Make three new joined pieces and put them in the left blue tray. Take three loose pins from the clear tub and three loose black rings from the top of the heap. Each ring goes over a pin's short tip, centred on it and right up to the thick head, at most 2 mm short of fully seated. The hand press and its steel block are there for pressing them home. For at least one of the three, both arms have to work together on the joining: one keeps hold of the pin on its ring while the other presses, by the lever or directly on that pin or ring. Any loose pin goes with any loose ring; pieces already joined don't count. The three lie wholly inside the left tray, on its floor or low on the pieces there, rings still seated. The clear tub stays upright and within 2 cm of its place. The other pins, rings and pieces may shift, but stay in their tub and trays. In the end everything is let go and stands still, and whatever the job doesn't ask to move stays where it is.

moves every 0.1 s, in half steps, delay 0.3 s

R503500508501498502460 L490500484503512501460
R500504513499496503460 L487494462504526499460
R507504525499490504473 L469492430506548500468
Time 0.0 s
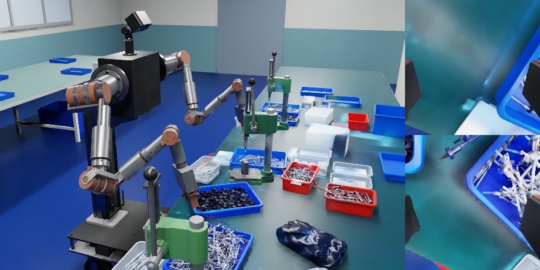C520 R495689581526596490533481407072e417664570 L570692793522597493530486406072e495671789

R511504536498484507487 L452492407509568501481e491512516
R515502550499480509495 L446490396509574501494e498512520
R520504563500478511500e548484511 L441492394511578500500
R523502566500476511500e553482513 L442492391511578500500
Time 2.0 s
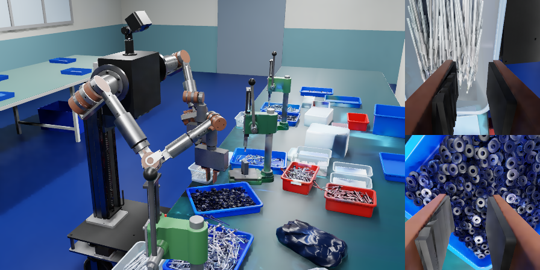C520 R515693636501600502587500451023e456654597 L502691707499600500410499543020e504659773

R495508491 Le518492502
R495506493 L504498499
R496506495
R496506495
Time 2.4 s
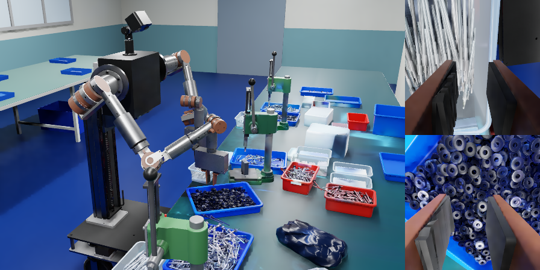C520 R515696636500600502587500451023e455654596 L499696706499600500411499547020e505660774

R496506495
R497504497
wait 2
R502500482 L505508490
R503500467 L509514478
R503512467 L510528486
R501520472 L508540499
R498530484 L503534503
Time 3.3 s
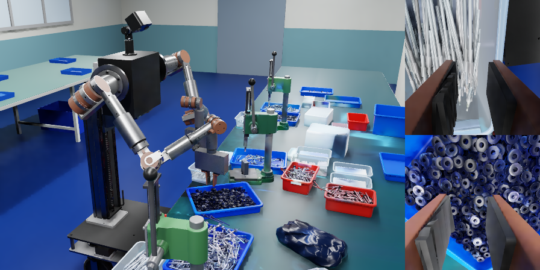C520 R515696633501600501587500451023e455654594 L501697705500600500412500547020e506659774

R498538494 L501526502
R496534501 L500514500
R498526505
R499512503
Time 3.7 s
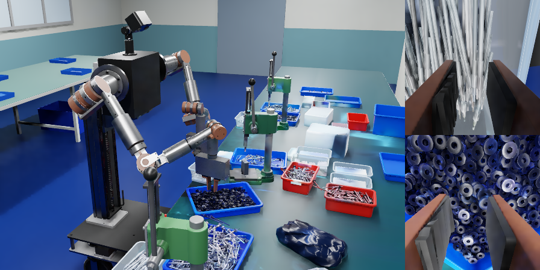C520 R515701628501600501587500450023e452655591 L502703703500600499411500547020e506660775

hold
hold
hold
R499506503 L501506502
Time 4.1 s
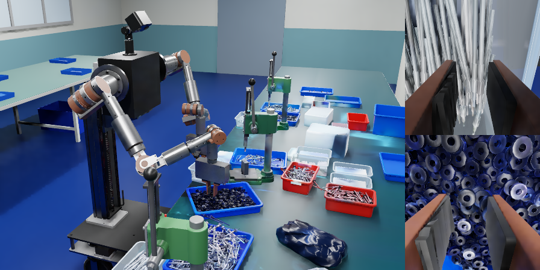C520 R515705629501600501587500450023e451656592 L502705703500600499411500547020e506660775

R497512503 L501512502
R498516501 L499514503
R498516501 L498514501
R498512501 L500512500
R500508500 L501508502
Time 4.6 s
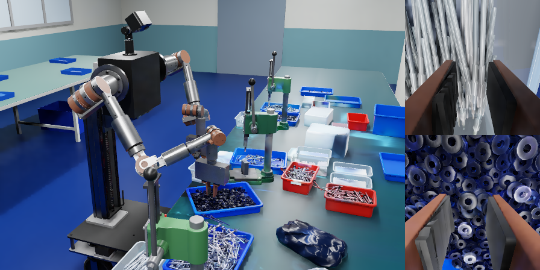C520 R515707629501600501587500450023e450657592 L502706703500600499412500547020e505661776

R500504500 L501504502
hold
hold
hold
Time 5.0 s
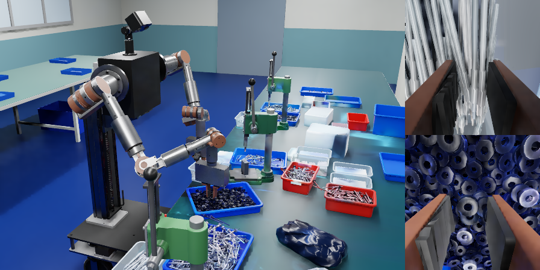C520 R515709629501600501587500450023e450658592 L502708703500600499412500547020e505662776

R498502501500498500477 L500500500500500500481
R498502501500498500477 L499500498500500500481
R498502501498500501486 L499500498500500500493
R500500500498500501486 L499498498500500500493
R498492501500500500486 L498490501500500500493
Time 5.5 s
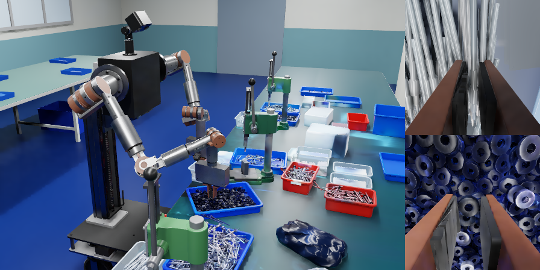C520 R516709629502600501587499451015e450658592 L502708703500600499412500547007e505662776

R498484501 L497482499
R499462503501502504490 L499460496500504500493
R499442504504504505490 L499440496498506501493
R497428520512516517490 L495440485488526496493
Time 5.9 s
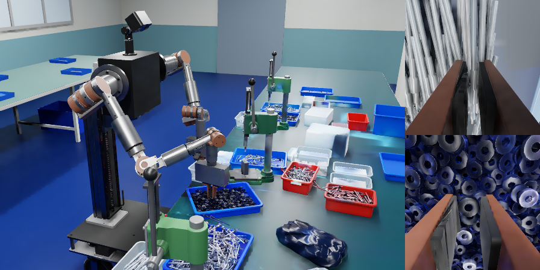C520 R514708629500600500587500451015e451657593 L502707704500600500412500547007e506661776

R489422536520530533490 L490446478480548492493
R488416551531540546490 L487458475473564490493
R485414560536548555490 L485470469468576488493e520510533
R485412565538550559490 L486476473469580485493e515516537
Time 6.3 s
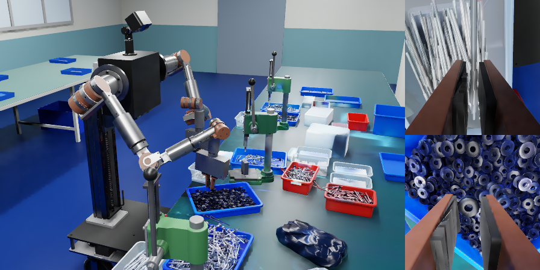C520 R512694633485598510579518441015e458652597 L500694701502600491423507564007e509659775

R483412565540550558490e529474528 L482478474469578485493
R484418563536548555490e512492517 L487484475475576477493
R484426557533544552490 L491490474478576468493e514502521
R486456550525532536490 L493492473480576462493e493516515
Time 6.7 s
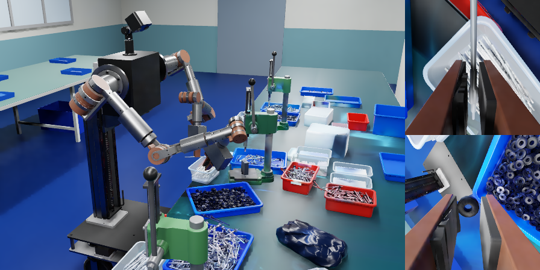C520 R508677645458580543541559430015e466646606 L497689695499595469468530590007e513659781

R487490541516518522490 L488496472482574462493
R489512534508508510490e483520495 L490496472480574461493
R489524529e483514483 L491498474479576459493e484522521
R488526521 L494496472484564466493e494510513
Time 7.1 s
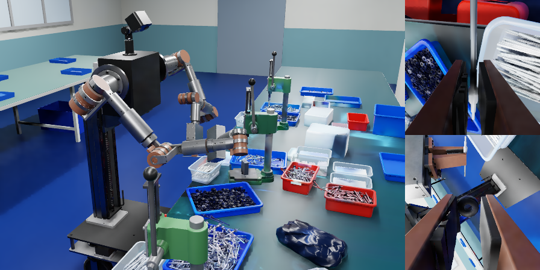C520 R505664656452553570498579439015e467648611 L495686688499588453534544583007e517660786

R490522520 L499492473488550472493
R490518519 L505490477492530484493
R490518519e490506484 L510490481498510494493e476510487
R492512513e494500477 L507494489e455526486
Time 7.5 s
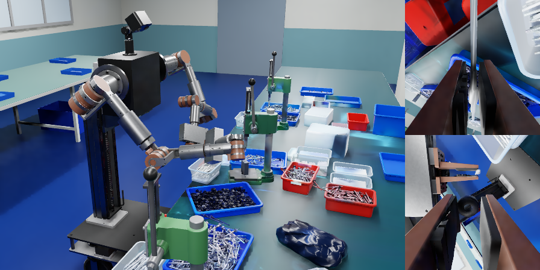C520 R503668662453550573495581441015e463651610 L493684682495581442582537544007e515663789

R495508504 L496496495
R499504503
Le487508498
Le487508498
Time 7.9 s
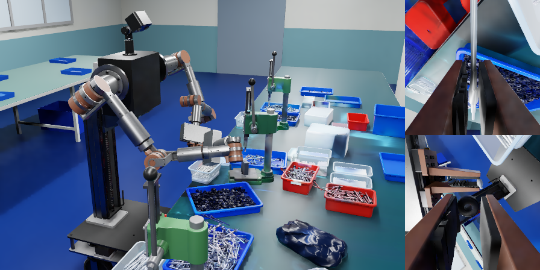C520 R501671666452549573495581442015e461653609 L494683679494580441587533536007e514663788

hold
hold
hold
hold
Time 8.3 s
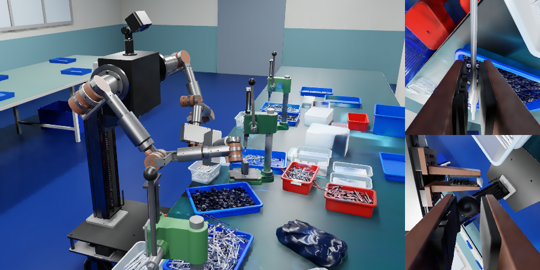C520 R501672666452550573495581441015e461653609 L494683679494580441587533536007e512664788

R497510503
R494518506
R491520510
R491522512e492504488
R493516511e495500485
R492512507
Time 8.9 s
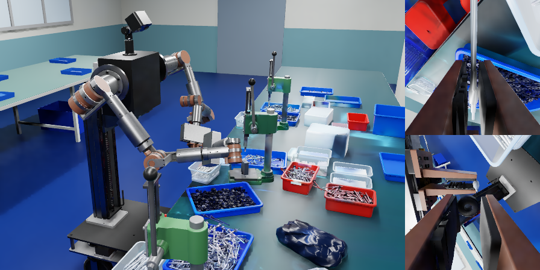C520 R500674667453550573494581441015e460654609 L494683679494580441587533536007e512664787

R496506506
hold
hold
hold
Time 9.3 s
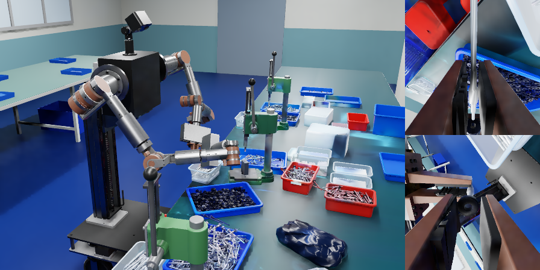C520 R499677669453550573495581441015e459655608 L494683679494580441587533536007e512664787

R500502500500500500506
R499502503
R498502505
R498504505
R496506506e499498490
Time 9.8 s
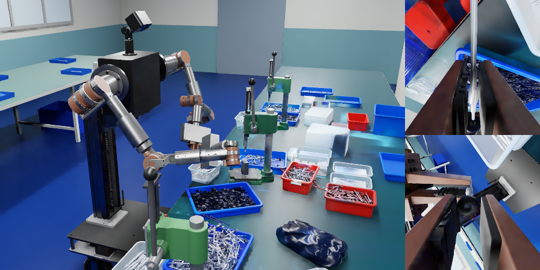C520 R499677669453550573495581441015e459656608 L494683679494580441587533536007e512664787

R494506508e498498488
R493508509
R491510512
R491508512
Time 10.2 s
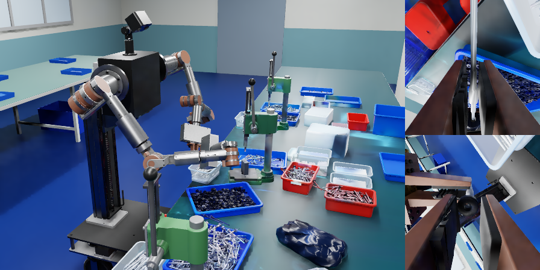C520 R498678671453550573494581441015e458656607 L494684679494581441587533536007e512664788

R491508512
R491508512
R493508511
R498504505e500498494
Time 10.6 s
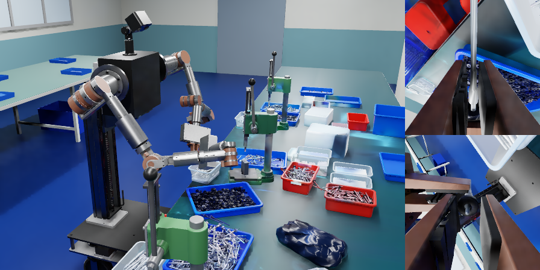C520 R496680673453550573495581441015e457657607 L494684679494581441587533536007e512664788

Re503496490
hold
hold
hold
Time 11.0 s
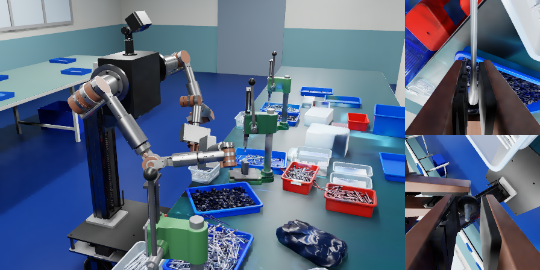C520 R496681674453550573494580441015e456658607 L494684680494581442587533536007e512665788

R499500498500500500514 L502500499
R503498497500500500508
R512490481500498500500 L503502503502498499493e466518495
R520482467499498498500 L506502506502494499493e457522492
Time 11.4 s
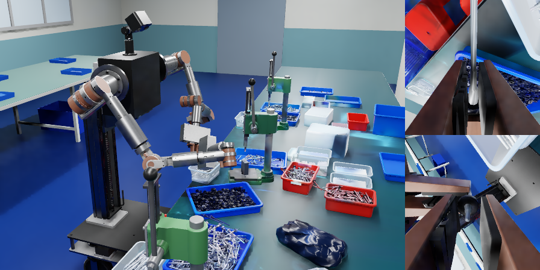C520 R496681674453550573494581441020e456657606 L494684679494581441587533536007e511665788

R534486448490484482500 L517504524511470500493
R544494432482468468500 L534506543523450498493
R551506423476456451500 L542506553529436498493
R555520417470446440500 L550506563533424497493
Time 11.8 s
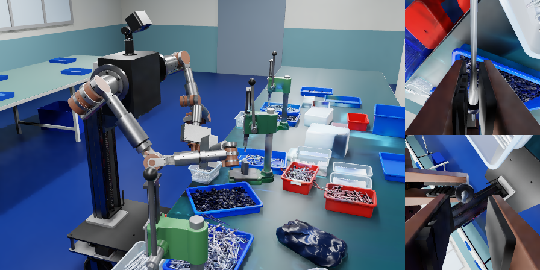C520 R499679668451554568503579439023e460652604 L498684682502583445583530548007e505667785

R558534418468442439500 L551506567531422498493
R561544419468444439500 L553506566530422500493
R566558422469446443500 L562512574523418511493
R567572425470448445500 L568512573509418518493
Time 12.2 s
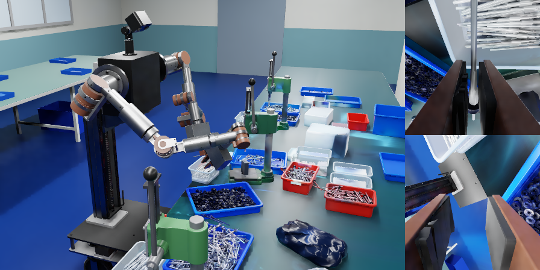C520 R509683653458581540550558436023e468640599 L507686695524592471550514586007e498666777

R553570441476458456500 L574516578502416523493e535498520
R536564453482468468500 L575518581496416525493e549498531
R519552474490482482500 L587518579494416519493
R502540489497496497500 L585522574491414518493
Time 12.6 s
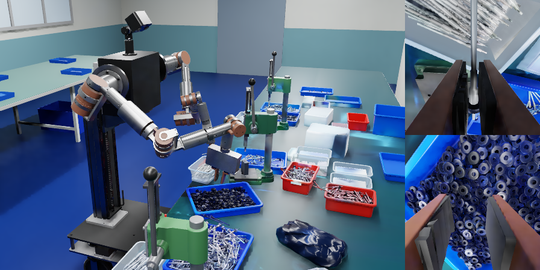C520 R526698636493600506591509460023e467637592 L522689713520598502479503598007e495664773

R499526498 L588526569492414513493e537504538
R498518501 L590530564493412509493e546502545
R500508500 L582538558493426505493
L567546546495440504493
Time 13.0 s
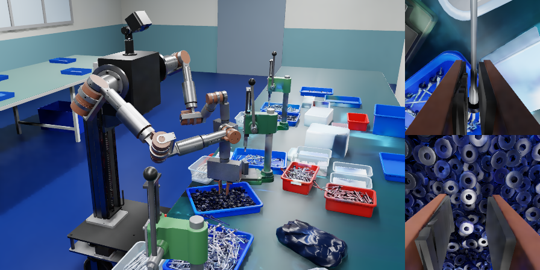C520 R528707632500600501594500467023e464640589 L541694729504600504423500563007e502664779

L540560530499464503493e519510542
L521570516498488501493e517516549
L511562513
L503548508
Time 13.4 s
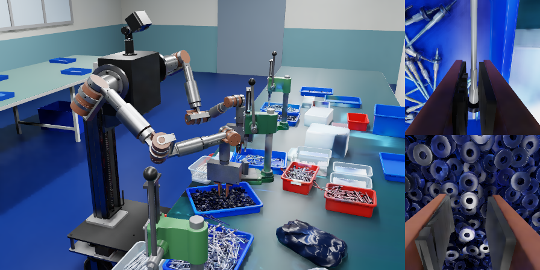C520 R528708632500600501594500467023e463640589 L554702738500600501403500525007e506665786

L499528503
L499514503e517498519
L500506500e519496517
L501502504
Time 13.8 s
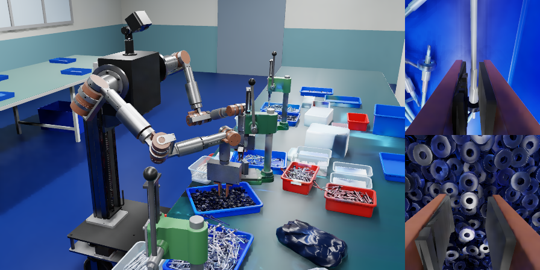C520 R528708632500600501594500467023e463640589 L556714739500600500402500521007e508668792

hold
hold
L500500500501500502514
hold
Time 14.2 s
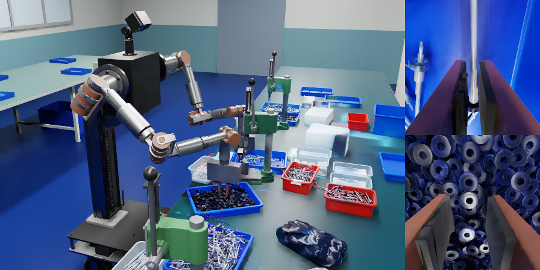C520 R528708632500600501594500467023e463640589 L557715740500600501402500521007e510668795

L502492499500500500494
L500486500500500500490
L499460498e525488504
L499438496e532480499
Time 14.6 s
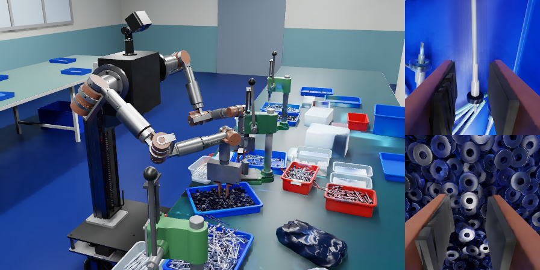C520 R528708632500600501594500467023e463640589 L557715740500600501402499521018e510668795

L484438480500502500500
L465442461501504502500
L440458438502508506500
L423472421500510506500e498476452
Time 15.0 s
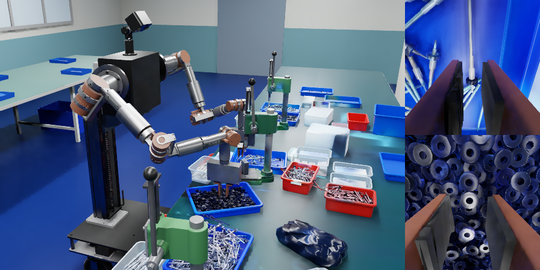C520 R528708632500600501594500467023e463640589 L556706739499600501402499521012e513665793

L418478417500512506500e501474455
L421480420503512508500
L421488414503510508500
L424496410502510506500
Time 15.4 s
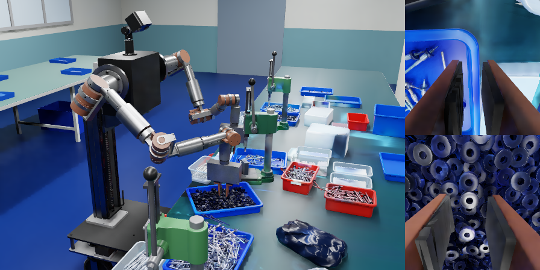C520 R528708632500600501594500467023e463640589 L540697723495600502404495528012e511660781

L425502408502508506500e498456446
L426506405501508504500e505448447
L440508421501508502500
L448510431501506504500
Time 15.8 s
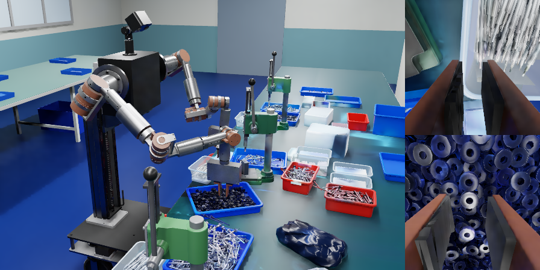C520 R528708632500600501594500467023e463640589 L525695706491600503406490534012e508654770

L475514460e532448478
L502514489e523472494
L510512499
L509510501
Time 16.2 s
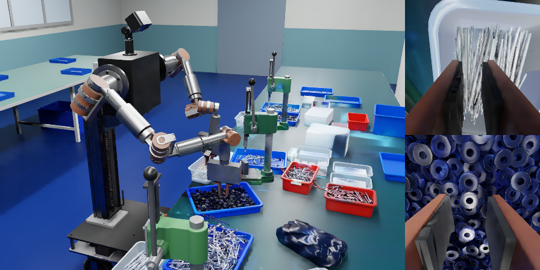C520 R528708632500600501594500467023e463640589 L512698689488599504409488538012e509644761

L505506502
L501500502e511492500
Le511492500
L504500501
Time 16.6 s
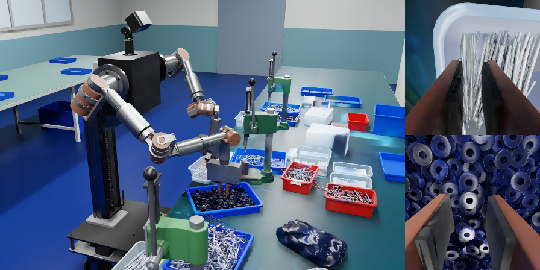C520 R528708632500600501594500467023e463640589 L513700688489599504408488538012e512641760

L503500501
hold
hold
R500506500 L501506504
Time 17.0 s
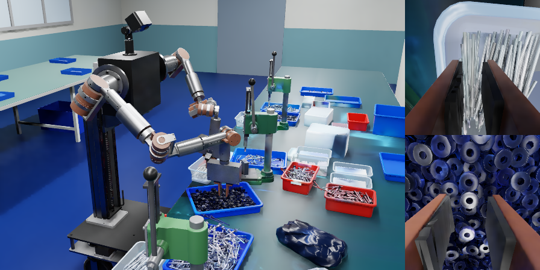C520 R528708632500600501594500467023e463640589 L513700688489599504409488539012e513641761

R502510499500498500500 L502512506
R500512500 L503518508
R500514500 L501522508
R500510500 L499514504
R500506500 Le510492503
Le511492500
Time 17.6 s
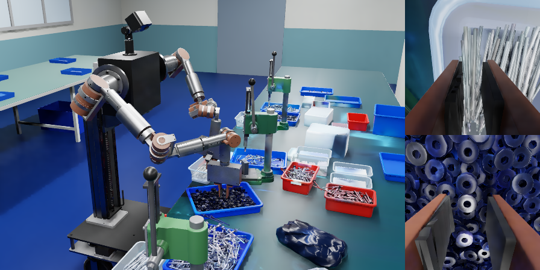C520 R529710632500600501595500468023e463641590 L513703689488599504408488538012e514642762

hold
hold
hold
hold
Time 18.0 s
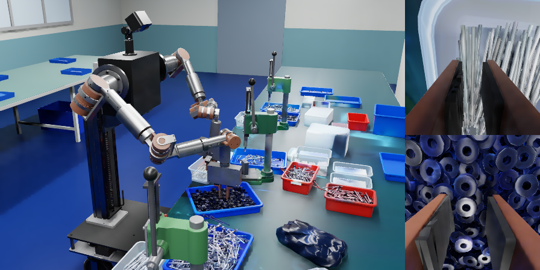C520 R529711632500600501595500468023e463641590 L513704689488599504409488539012e515642763

hold
L501508502e499504503
L500524506e499512509
L499526509e497514510
L500512506e498508505
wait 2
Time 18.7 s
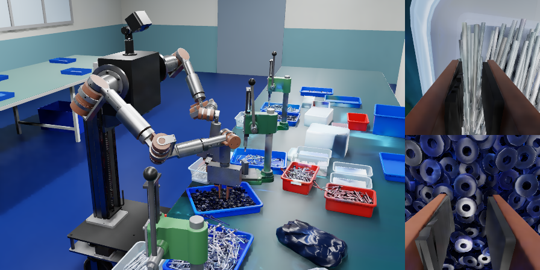C520 R529711632500600501595500468023e463641590 L513707690489599504408488538012e514643763

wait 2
Le502498499
L499498498e506494500
L497496499e506494498
Le502496499
hold
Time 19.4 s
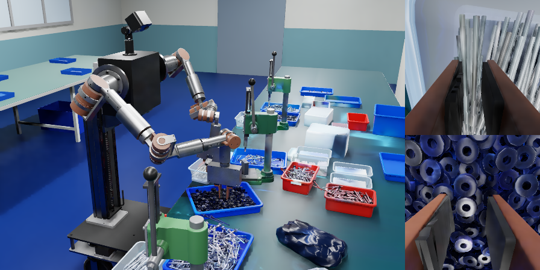C520 R529711632500600501595500468023e463641590 L513708691488599504409488539012e514644764

hold
hold
hold
R500500500500500500477 L500500500500500500488
R500500500500500500477 L500500500500500500488
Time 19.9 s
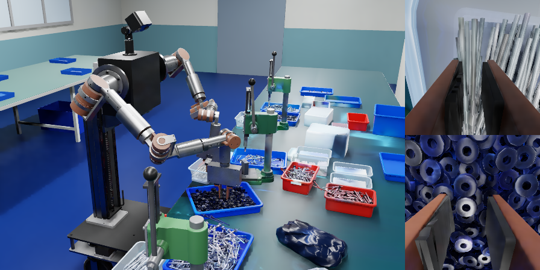C520 R529711632500600501595500468023e463641590 L513708691488599504409488539012e515643764

R499500503500500500486 L500500500
R498500501500500500486 L499500498
R500490500500500500486 L499488498
R500478500 L502478499
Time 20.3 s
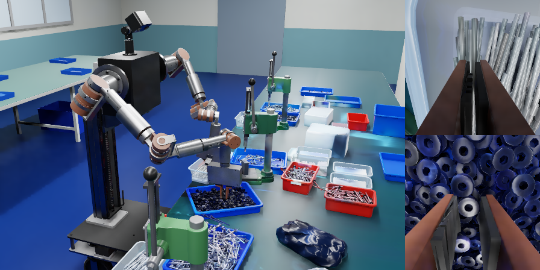C520 R529711632501600501595499467014e463641590 L513708691489599504409488538002e515643764

R499456503501502502490 L501458497497504499498
R496438506502506506490 L499440496495508498498
R484426521512522521490 L487446494485532493498
R469420532520538538490 L476456493474554486498
R460418544526550548490 L469470496466568482498
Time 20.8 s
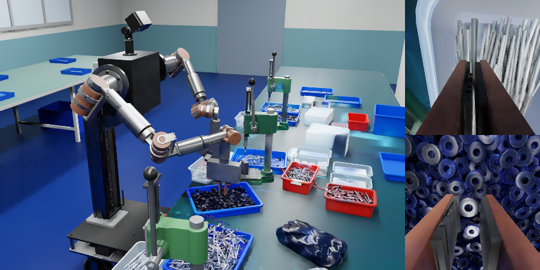C520 R527705632498600501594503467014e465639590 L513701690489599504410489541002e517642764

R454416550531556557490 L465480497462578482498e510550558
R455416552531556559490 L466486499465580480498e502552559
R455416554530558560490 L461486497465578480498
R454420550529556558490 L466490499469578473498
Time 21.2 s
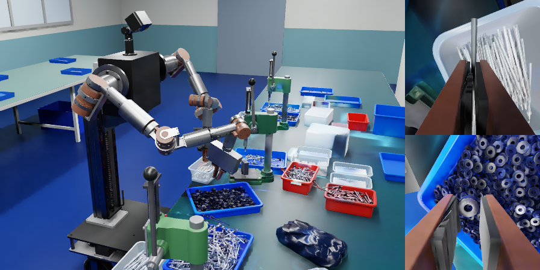C520 R519688640470593522573538443014e470634595 L508691688498599484436511576002e521645772

R453424548530554555490 L470496500475578466498e491536541
R464456542522538539490 L470500500480578462498e456558531
R473486537513524525490 L465504497482576462498
R480508535507512513490 L465504497482574460498
